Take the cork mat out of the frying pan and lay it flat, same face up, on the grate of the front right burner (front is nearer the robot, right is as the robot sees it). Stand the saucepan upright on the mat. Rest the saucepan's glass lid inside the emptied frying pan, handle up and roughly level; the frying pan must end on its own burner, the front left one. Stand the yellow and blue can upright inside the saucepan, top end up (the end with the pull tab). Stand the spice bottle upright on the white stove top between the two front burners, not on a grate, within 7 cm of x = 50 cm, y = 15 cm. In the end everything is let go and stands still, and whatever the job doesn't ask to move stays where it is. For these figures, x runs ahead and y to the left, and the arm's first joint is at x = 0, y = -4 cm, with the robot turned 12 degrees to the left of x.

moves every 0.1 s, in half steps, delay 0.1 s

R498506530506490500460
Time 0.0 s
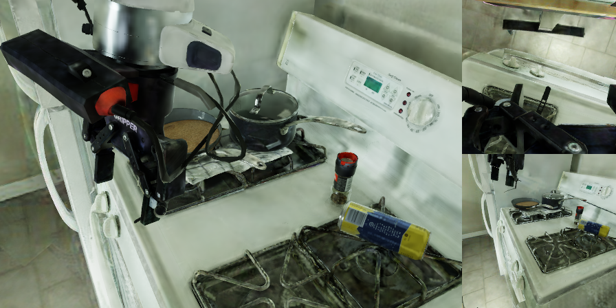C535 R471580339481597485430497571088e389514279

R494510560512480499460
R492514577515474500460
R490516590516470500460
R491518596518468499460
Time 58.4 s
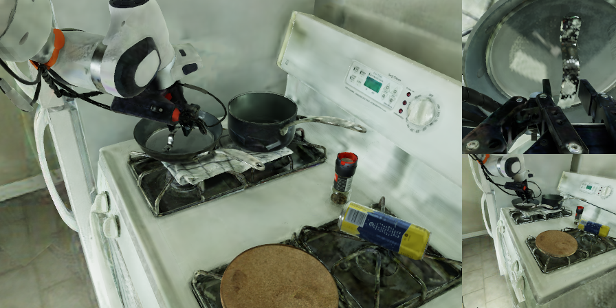C535 R473629457515594531410500543036e417529336

R497498497
hold
hold
hold
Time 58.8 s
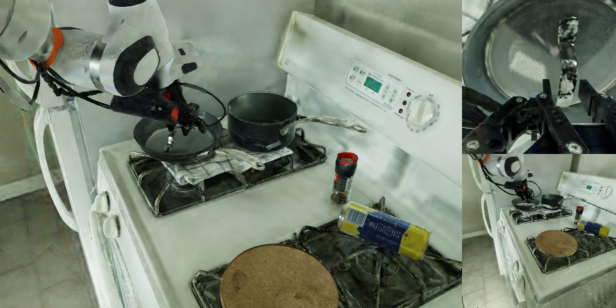C535 R472629457515594531410500543036e417529336

hold
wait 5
R499470498500500500510
R499440498500500500510
R517410508502504499507
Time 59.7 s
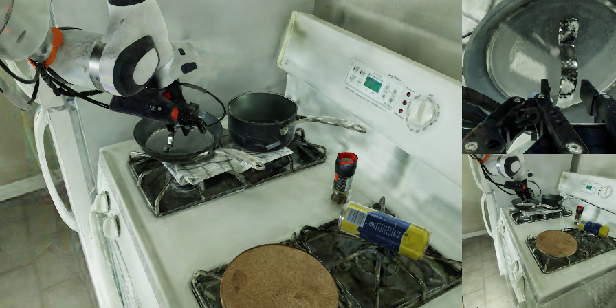C535 R472627457515594531410500543046e416528335

R533390520504510499500
R558394538506516498500
R579408553505518496500
R591448564503518497500
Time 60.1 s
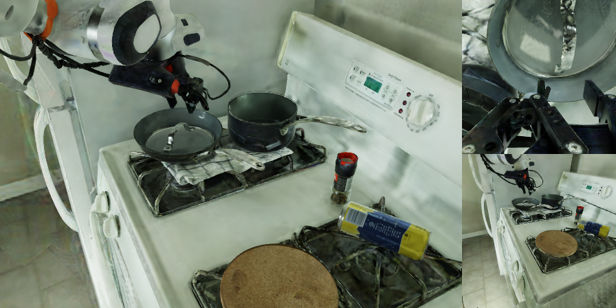C535 R478609458517593533413499549046e417527333

R597486573503518497500
R596516577503516497500
R573528567501512498500
R563530561501510498500
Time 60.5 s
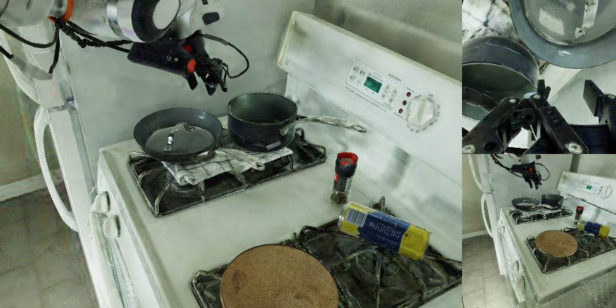C535 R490606464522592532417500556046e420531338

R554524558502508499500
R550518552502508499500
R548516547502506499500
R543518542
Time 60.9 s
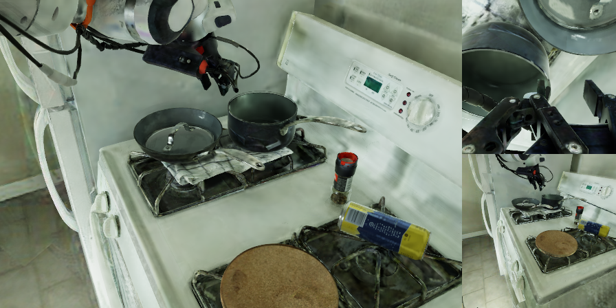C535 R496608468524592532419501559046e423536343

R537518537502504501500
R532518535
R528516534502504501500
R526516534
